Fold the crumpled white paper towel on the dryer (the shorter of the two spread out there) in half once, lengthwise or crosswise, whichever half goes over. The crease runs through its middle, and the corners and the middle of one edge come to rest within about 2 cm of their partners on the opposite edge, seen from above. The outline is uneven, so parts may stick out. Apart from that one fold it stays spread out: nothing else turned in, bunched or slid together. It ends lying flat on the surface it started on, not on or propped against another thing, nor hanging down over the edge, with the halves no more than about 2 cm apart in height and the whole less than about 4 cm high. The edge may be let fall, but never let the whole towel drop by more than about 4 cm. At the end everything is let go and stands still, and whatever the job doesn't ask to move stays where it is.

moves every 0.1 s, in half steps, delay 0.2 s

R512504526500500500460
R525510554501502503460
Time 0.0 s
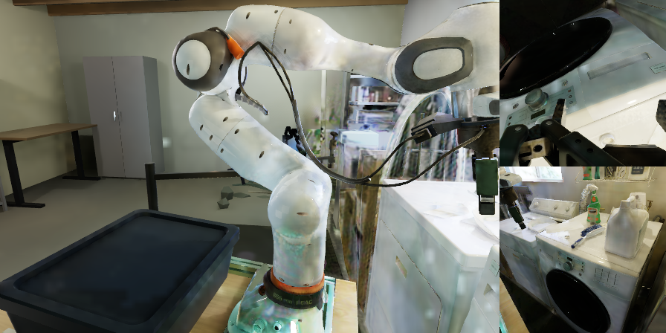C515 R608556381518598496556493583087e480490417

R537514580503504504460
R536512573504504502471
R541510576504504502481
R545506577504504502491
R551506587504506502500
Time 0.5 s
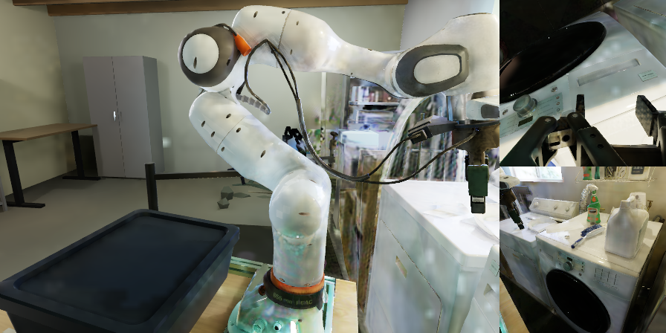C515 R610558390516599495556495583048e481489417

R545504573504504502500
R546506576505504503500
R546506580505506503500
R550508589505506503500
R543506576505504503500
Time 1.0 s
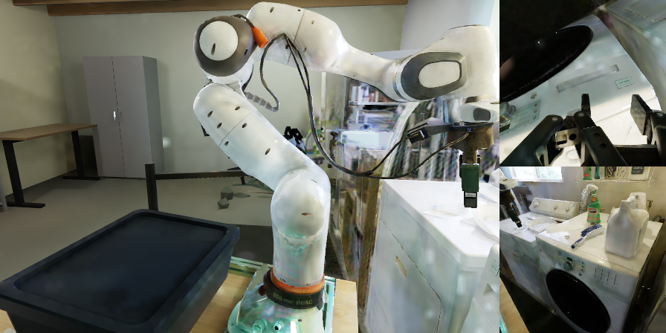C515 R617561402515599495557495582044e487485416

R544506579505504503500
R547506583507506503500
R551508592507506503500
R544506579505504503500
R545508582505504503500
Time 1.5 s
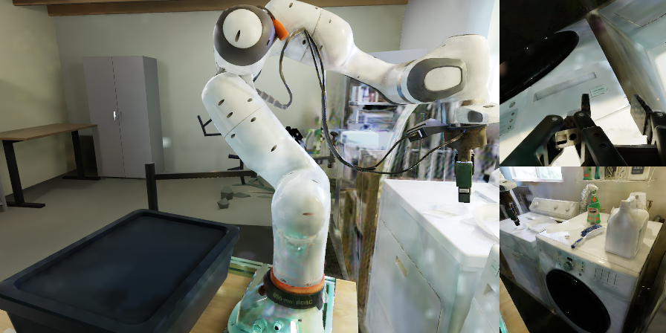C515 R624563417513599496559496581044e495481416

R546508584507506503500
R550510593507506503500
R544506579507506503500
R546508580507506503500
R547508581505506503500
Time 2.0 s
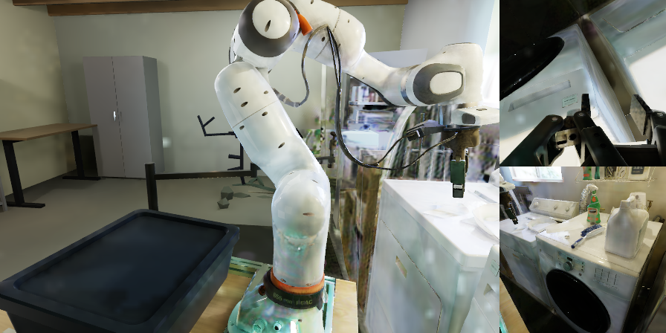C515 R629566430512599496560496580044e504478416

R551510587505506504500
R546506571503506504500
R547508572503506504500
R551508574503506504500
R555510583503506504500
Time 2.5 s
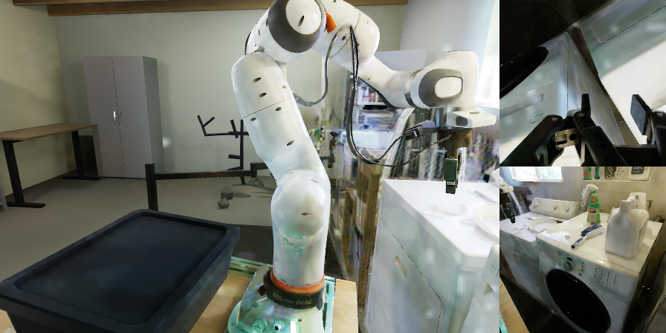C515 R635568444510599499562495579044e515476415

R547508567
R550510571503504504500
R551512574503504504500
R555514584503506504500
R546510569505506503500
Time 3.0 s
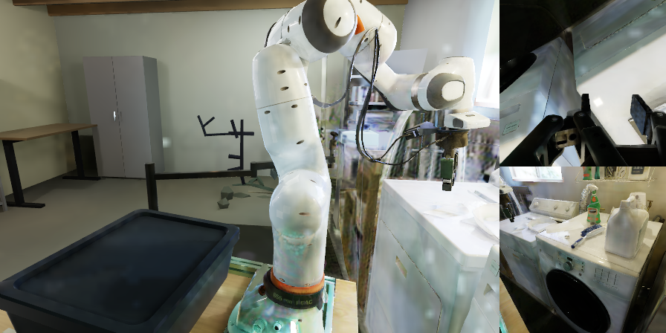C515 R641571458508600498563496578044e529475413

R547512572505506503500
R551514574505506504500
R553516583505506504500
R542514569505504504500
R541516571505506507500
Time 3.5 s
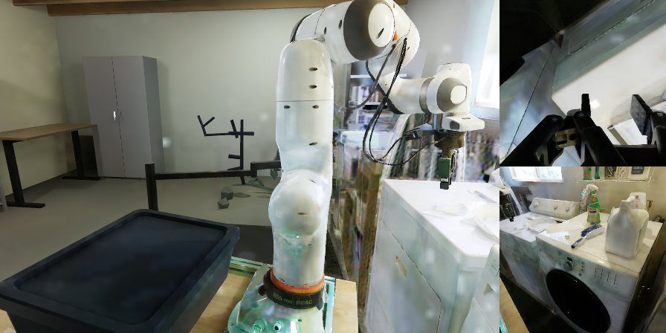C515 R647574469508600499564496577044e543476410

R542518574505506507500
R542520583503506508500
R543524590503506508500
R545528591503506508500
R546530584501506507500
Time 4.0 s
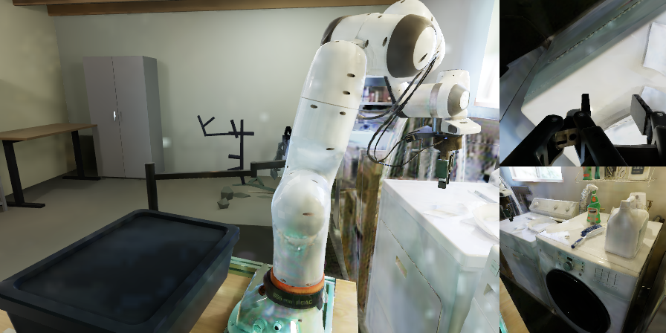C515 R654578483507600501565494576044e559481407

R539522561501506507500
R535518552499506506500
R533512543497506505500
R530508539498506504500
R525506535498504504500
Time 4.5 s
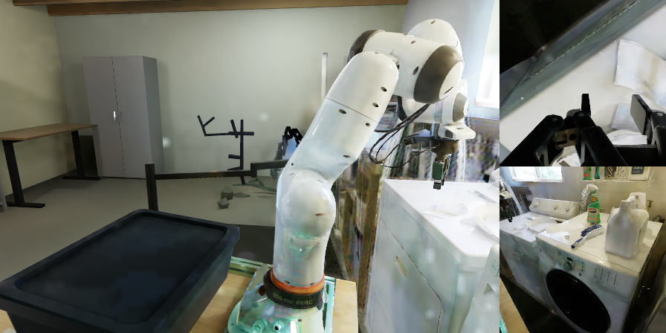C515 R659583496504600504566494574044e574490410

R522504528
R520504523496504503500
R517502519495504502500
R518502518495504502500
R516502517496504500500
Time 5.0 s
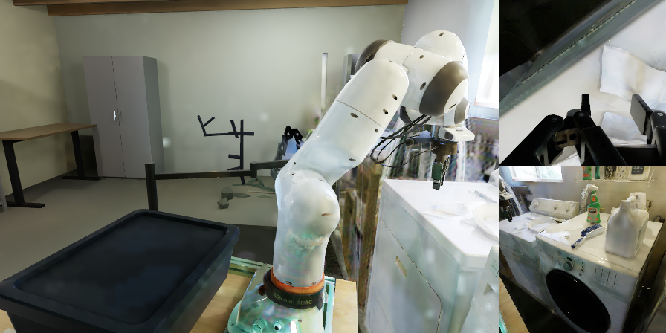C515 R663586502503600504567495574044e580495413

R516500517
R514500509
R510496503
R509496500
R508494497496504500500
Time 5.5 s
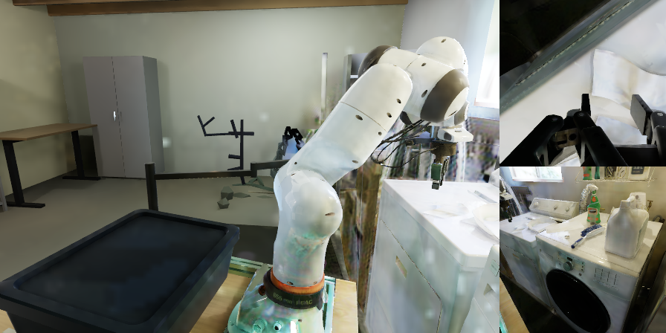C515 R664587505503600504567495574044e582498415

R506494496
R506494496
R504496500
R504498502
hold
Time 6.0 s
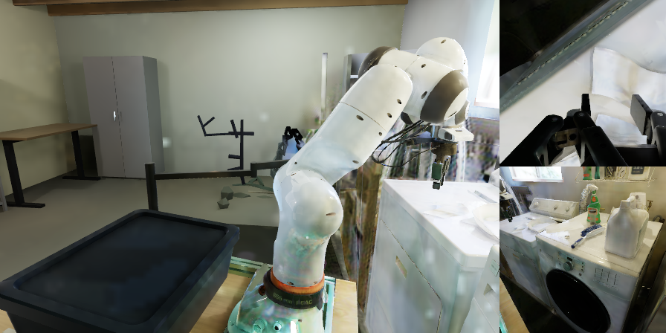C515 R664586505503600503568496573044e582498416

hold
hold
hold
hold
hold
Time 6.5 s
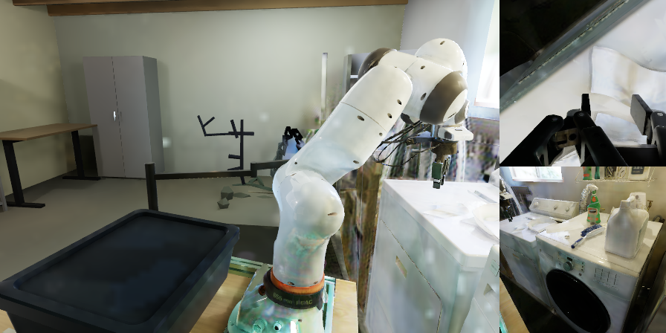C515 R665586505502600502569497573044e583500417

hold
R497528496499500502500
R498558495
R497560496
R496578498498500504500
R497584501
R498566504
R498564504
R498558504501500498500
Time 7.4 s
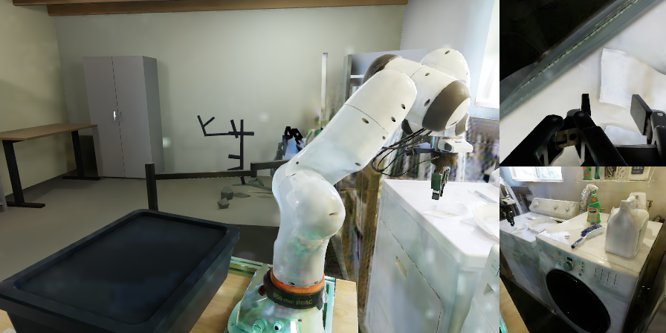C515 R665598503499600500569501573044e585503417

R499544502
R498542504
R500538504
R500532504
R498530504
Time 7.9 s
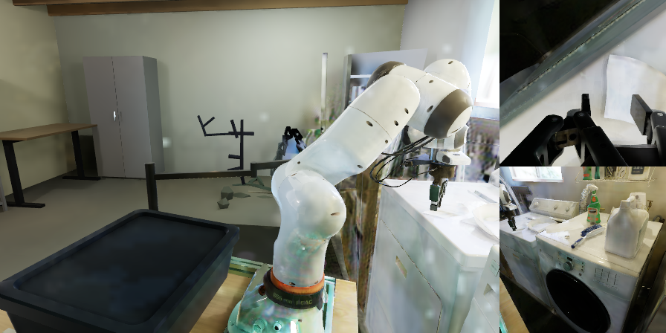C515 R664608503498600499569502573044e588506419

R498526504
R498522504
R497520501
R497518501
R497520501
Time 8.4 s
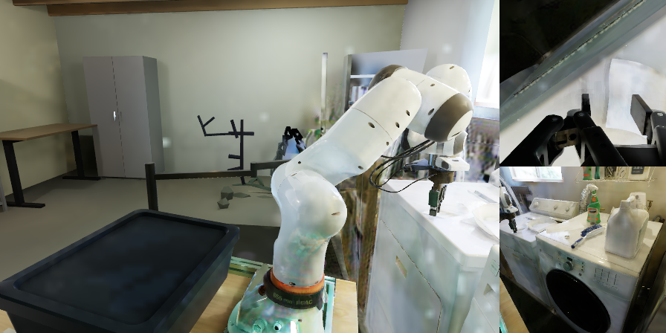C515 R664612503498600499569502573044e589508419

R495520502
R496516503
R496512503
R496510503
R496510503
